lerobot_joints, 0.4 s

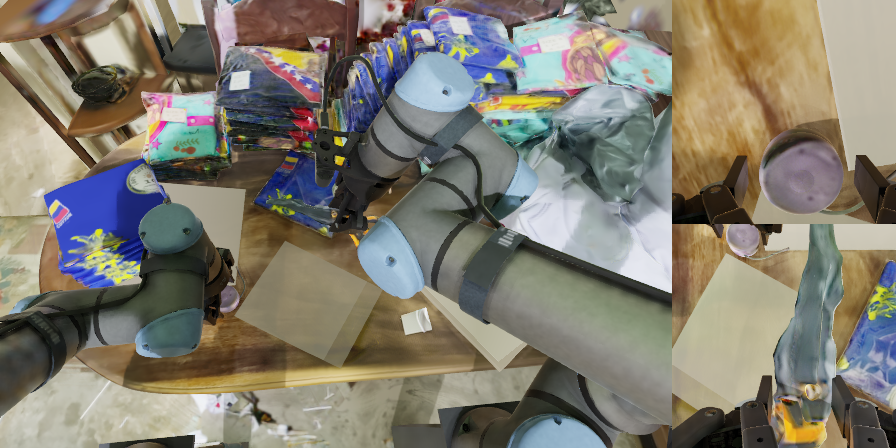R joints -49 -83 -121 -52 104 -45, 394 -52 214, 2 34 -94, 100 -5 0, 41. L joints -88 -88 -145 -38 90 -76, 325 183 24, 0 0 -100, 97 -23 0, 72. Camera 77 -3 766, 48 -8 -87, -9 -100 4
{"right_j1.pos": -48.7, "right_j2.pos": -82.6, "right_j3.pos": -121.1, "right_j4.pos": -52.1, "right_j5.pos": 104.4, "right_j6.pos": -45.0, "right_grip.pos": 47, "left_j1.pos": -87.8, "left_j2.pos": -87.7, "left_j3.pos": -144.9, "left_j4.pos": -37.7, "left_j5.pos": 90.3, "left_j6.pos": -75.5, "left_grip.pos": 82}

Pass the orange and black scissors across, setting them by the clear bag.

{"right_j1.pos": -48.7, "right_j2.pos": -82.6, "right_j3.pos": -121.1, "right_j4.pos": -52.1, "right_j5.pos": 104.4, "right_j6.pos": -45.0, "right_grip.pos": 23, "left_j1.pos": -87.7, "left_j2.pos": -81.4, "left_j3.pos": -141.7, "left_j4.pos": -47.4, "left_j5.pos": 89.9, "left_j6.pos": -75.3, "left_grip.pos": 63}
